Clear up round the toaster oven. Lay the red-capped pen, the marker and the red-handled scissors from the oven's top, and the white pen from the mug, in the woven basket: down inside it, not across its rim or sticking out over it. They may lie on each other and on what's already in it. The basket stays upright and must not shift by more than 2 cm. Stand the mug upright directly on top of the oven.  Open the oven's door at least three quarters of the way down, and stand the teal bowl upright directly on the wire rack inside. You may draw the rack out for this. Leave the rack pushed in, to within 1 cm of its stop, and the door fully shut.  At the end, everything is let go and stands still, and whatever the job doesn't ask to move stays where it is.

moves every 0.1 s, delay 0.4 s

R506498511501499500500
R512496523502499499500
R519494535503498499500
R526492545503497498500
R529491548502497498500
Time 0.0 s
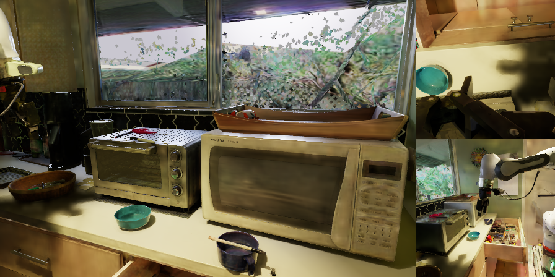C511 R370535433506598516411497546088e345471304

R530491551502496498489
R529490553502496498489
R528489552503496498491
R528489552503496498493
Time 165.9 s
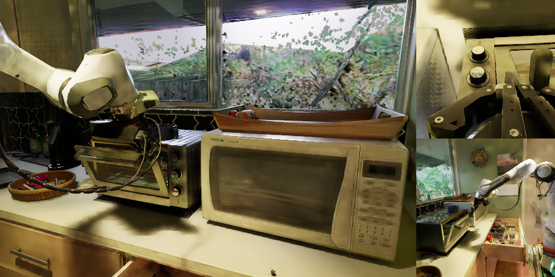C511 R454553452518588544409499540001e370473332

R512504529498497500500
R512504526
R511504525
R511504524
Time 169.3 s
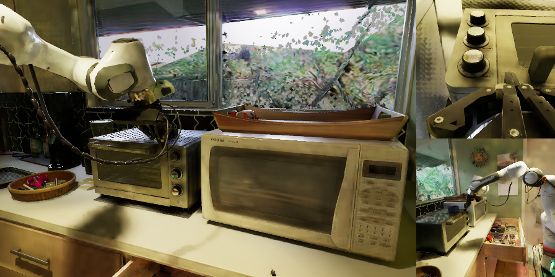C511 R460540462517589542406502534007e373476341

R480504459495502502540
R484508467496502502540
R486510473496502502540
R487512477496501502540
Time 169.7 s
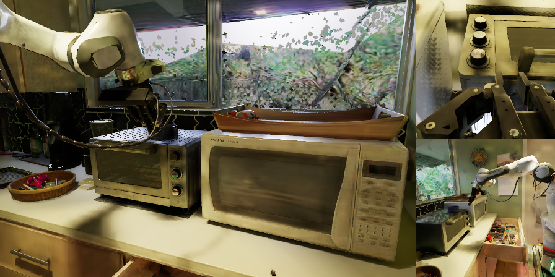C511 R456531452516589543406500534031e370472331

R488511478496501502531
R489510479496501501522
R489509481497501501514
R490507485498501501505
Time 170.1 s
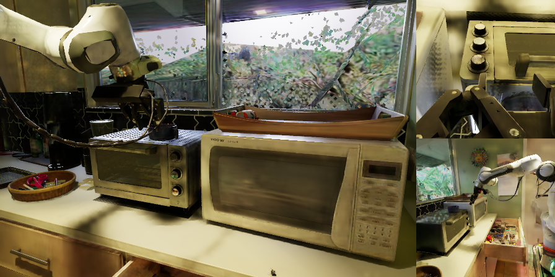C511 R455530449516589543406500534066e369471327

R493505490
R497504495
R501502499
R503502502
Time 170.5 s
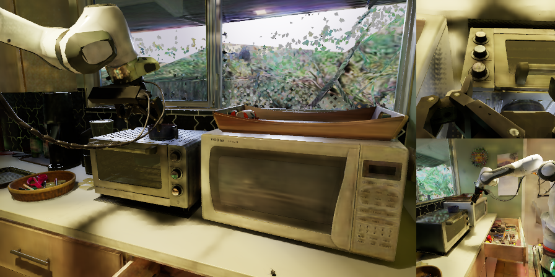C511 R452532444515590540406500535088e368471324

R504501503
R504500503
R504500503
R504500503
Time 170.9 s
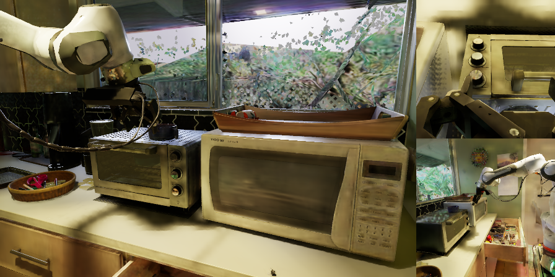C511 R451533443515590540406500535088e367471322

R504500503
R503500503
R503500503
R503499503
R503498503
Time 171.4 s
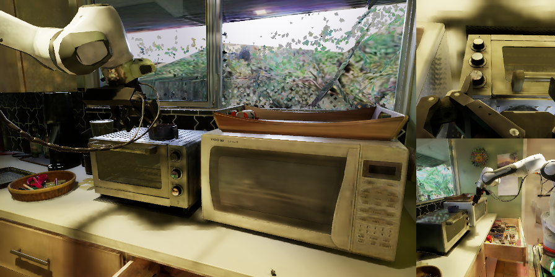C511 R451533443515590540406500535088e367471322

R502498503
R501498502
hold
hold
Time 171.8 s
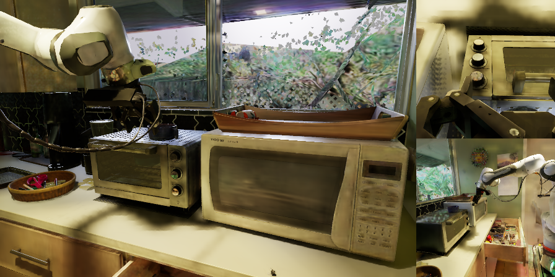C511 R451533443515591540407500535088e367471323

hold
hold
hold
hold
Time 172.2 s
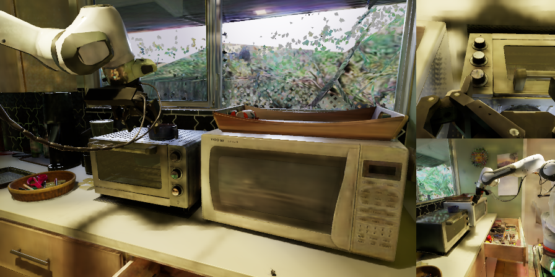C511 R452533444515590540407500535088e368471323

hold
hold
hold
hold
